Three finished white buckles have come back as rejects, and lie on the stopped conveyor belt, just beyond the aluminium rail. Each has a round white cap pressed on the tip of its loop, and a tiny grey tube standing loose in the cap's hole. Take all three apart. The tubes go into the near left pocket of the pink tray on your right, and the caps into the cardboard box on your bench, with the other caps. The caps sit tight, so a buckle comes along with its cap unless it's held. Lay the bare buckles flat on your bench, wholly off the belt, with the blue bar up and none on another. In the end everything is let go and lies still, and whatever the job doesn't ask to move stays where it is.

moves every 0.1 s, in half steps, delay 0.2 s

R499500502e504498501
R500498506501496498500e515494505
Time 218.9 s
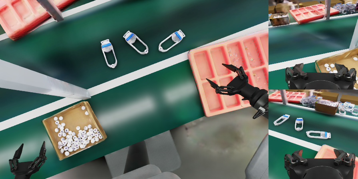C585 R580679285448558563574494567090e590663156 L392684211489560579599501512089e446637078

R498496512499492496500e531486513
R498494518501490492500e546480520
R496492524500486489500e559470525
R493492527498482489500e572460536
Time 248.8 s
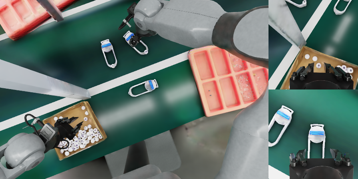C585 R500707330487598511567501575072e563573274 L437695232522594527578499437029e370563174

hold
hold
hold
hold
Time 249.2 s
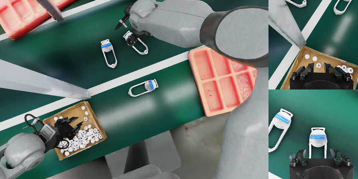C585 R498709331488599512567499574072e556573275 L437695232522594527578499437029e370563174

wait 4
R503514499500502500500
R503530499500506500500
R502538494e465506505
R500538494e455500501
R505524498
R503518499
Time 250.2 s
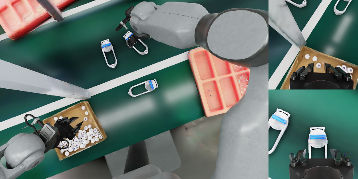C585 R498714331487598513570500572072e553575276 L437695232522594527578499437029e370563174

R499512496498498499460
R499506496498498499460e469488498
R503502499500500500460e472486496
R503502499501498498460
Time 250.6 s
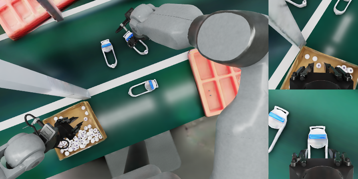C585 R498717331488599512569500572058e549575276 L437695232522594527578499437029e370563174

R501502496498500499460
R501502496498500499460
hold
hold
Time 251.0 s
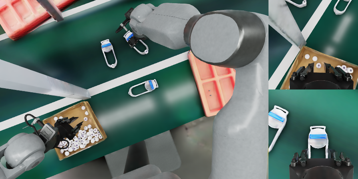C585 R498717331488599512569499572055e546573275 L437695232522594527578499437029e370563174

R501482498
R501462498
R500438489502486501490 Le517474519
R503428480502474501490e498424476 Le521468524
R506452460502456501490e490432475 L496498501
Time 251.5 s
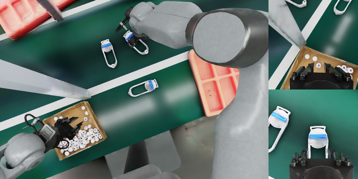C585 R498711329488599511566500575055e547568274 L437695232523594527578499438029e371563175

R509478450503440499490
R510496434499436497490
R510498436501438498490 Le520472522
R507496437501438498490 Le521472524
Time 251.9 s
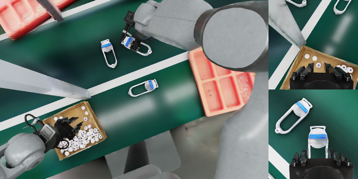C585 R498706321484598507538500593055e547559271 L436695232522594527578499437029e372560177

R508498435499438497490 L496500499
R507496437501438498490e507484492
R507498437500438500490e509486493
R502496435497438501490
